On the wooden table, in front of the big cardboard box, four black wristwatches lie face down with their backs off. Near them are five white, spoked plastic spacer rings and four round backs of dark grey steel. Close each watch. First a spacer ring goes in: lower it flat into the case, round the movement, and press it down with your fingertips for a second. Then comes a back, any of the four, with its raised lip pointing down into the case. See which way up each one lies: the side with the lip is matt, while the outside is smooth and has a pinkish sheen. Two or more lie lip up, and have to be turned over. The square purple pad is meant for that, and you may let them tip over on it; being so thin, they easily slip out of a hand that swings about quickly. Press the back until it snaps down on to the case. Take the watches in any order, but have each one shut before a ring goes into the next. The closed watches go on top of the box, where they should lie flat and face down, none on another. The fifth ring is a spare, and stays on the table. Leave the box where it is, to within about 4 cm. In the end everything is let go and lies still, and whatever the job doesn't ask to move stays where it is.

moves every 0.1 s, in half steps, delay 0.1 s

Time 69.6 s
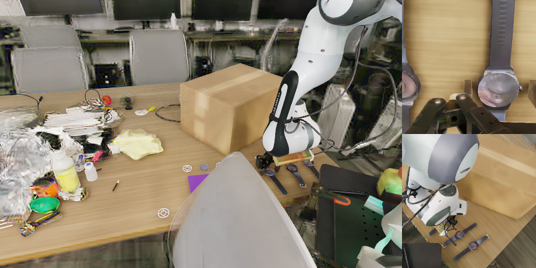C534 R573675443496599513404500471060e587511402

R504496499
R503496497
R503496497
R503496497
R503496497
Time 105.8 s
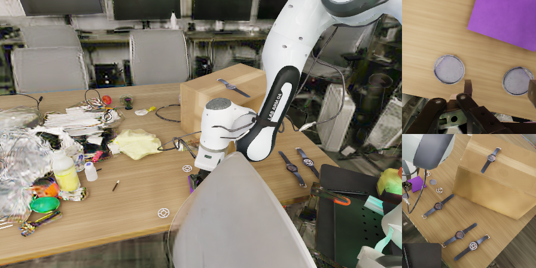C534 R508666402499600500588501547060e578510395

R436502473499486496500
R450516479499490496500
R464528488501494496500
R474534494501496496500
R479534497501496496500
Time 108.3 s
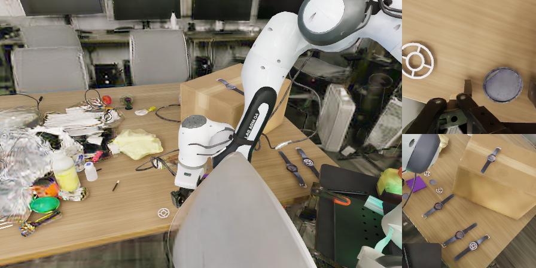C534 R494676396500600500583500556060e569523393

hold
hold
hold
hold
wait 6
R503500497500500500460
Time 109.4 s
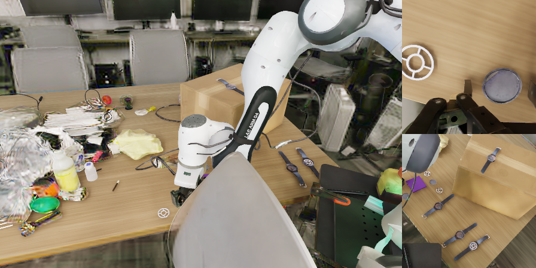C534 R494676397500600500583500555060e569523393

R501500498500500500460
R502500500500500500460
R500500500500500500460
R502502501500500500460
R502502500500500500460
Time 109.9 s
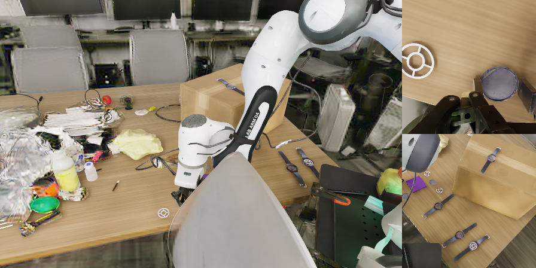C534 R494676396500600500583500555041e569523393

R502488500500500500460
R502476500
R499450506
R499428513
R498434515498516499490
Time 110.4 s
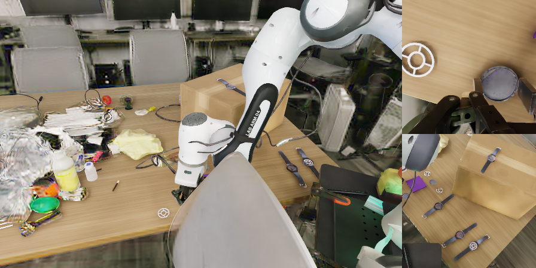C534 R495673397500600501583499556041e570521392

R499446515496532499490
R501466512494546499490
R500482508494552501490
R499490511494556501490
R498494515496556501490
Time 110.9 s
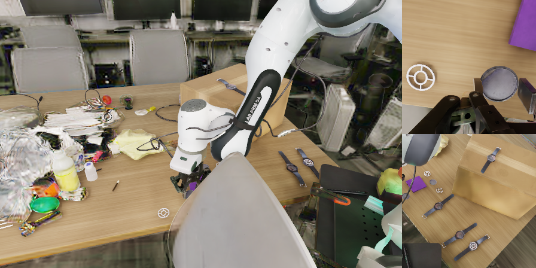C534 R495665401501600501593499536040e572514392

R494496516496556501490
R490496517499556502490
R486496518499556502490
R480496519499556504490
R478498520499556504490
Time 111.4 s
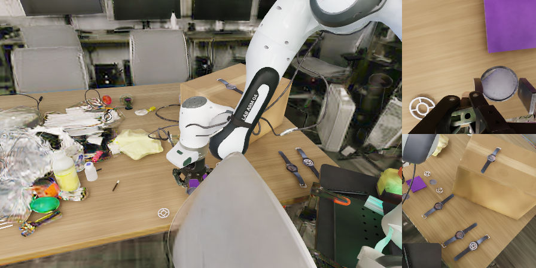C534 R497665405503600500600497501040e571513391

R477498522499556504490
R477500522499556504490
R477502522499556506490
R477502522499556506490
R476502520499556506490
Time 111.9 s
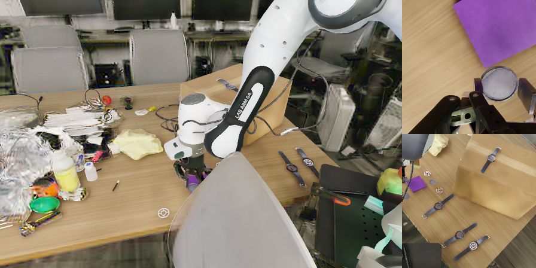C534 R496665409503600500594497466040e570513389

R476502520499556504490
R476502520499554504490
R478502520499554504490
R481504521499554504490
R481506521499556504490
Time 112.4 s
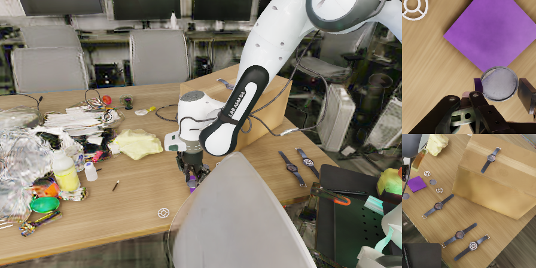C534 R496664414502600500576499435040e568513387

R481506521499556504490
R480508519499556502490
R480508519499554502490
R480510519499554502490
R482512519499554502490
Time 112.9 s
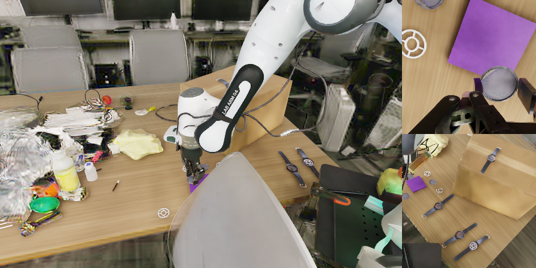C534 R495663418501600501549500413040e567513385

R484514518498556500490
R484516518498556500490
R483518516496554501490
R483520516496554501490
R483522516496554501490
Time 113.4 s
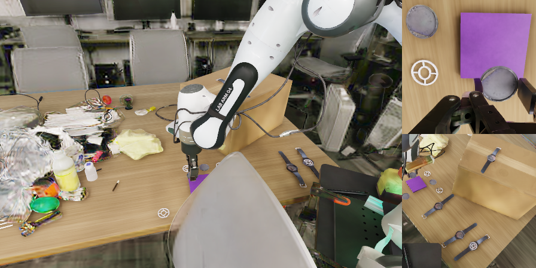C534 R494662423500600501515501401040e565514383

R484524518498554499490
R482526517498554499490
R482526517496554499490
R482526517496554501490
R483528516496554501490
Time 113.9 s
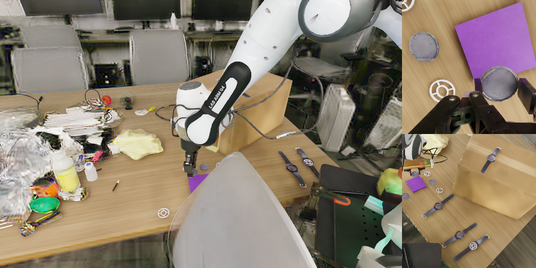C534 R494662427500600501479501402040e563515382

R483532516496554501490
R485534514496554499490
R484544512496542499490
R484550510496528499490
R483554506496516501490
